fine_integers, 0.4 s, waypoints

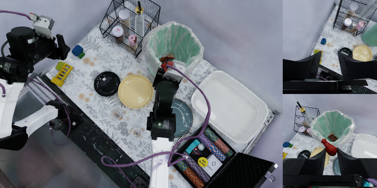R 438 -13 310, 84 41 -36, 43 -90 -5, 39. L 247 411 301, 75 33 -57, 40 -91 1, 59. Camera 188 -95 963, 18 16 -97, 66 -75 0
43782,-1327,30987,-23303,-4847,-15777,3932,24717,41080,30051,-25759,-5499,-13452,5860

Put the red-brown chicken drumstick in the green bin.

49528,1938,33889,-21406,-5582,-17060,1750,24696,41067,30025,-25765,-5499,-13442,5942
